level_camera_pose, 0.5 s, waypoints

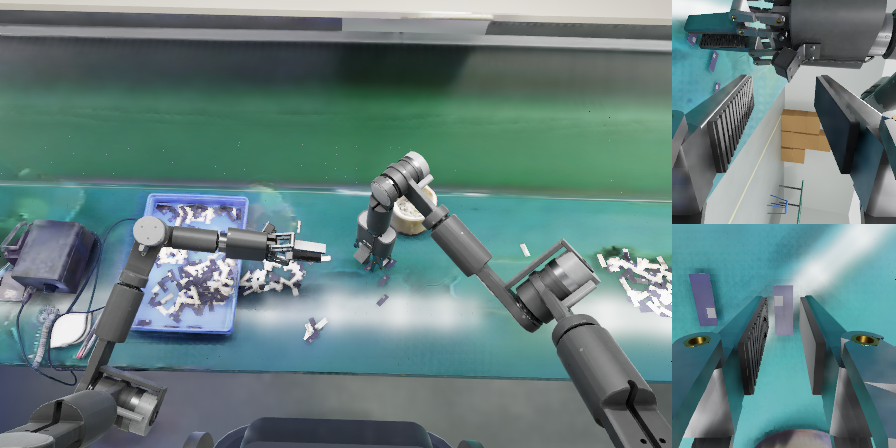R 90 1174 496, -1 100 0, -72 -1 69, 20. L -32 1050 466, 98 18 -3, 18 -98 0, 40. Camera 1193, 1 89 45, 100 -1 0
R523793374499600500428499569020 L492763366598518497518402500040

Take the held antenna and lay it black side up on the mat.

R523789373499600500428499569021 L489758366598519497519402500041
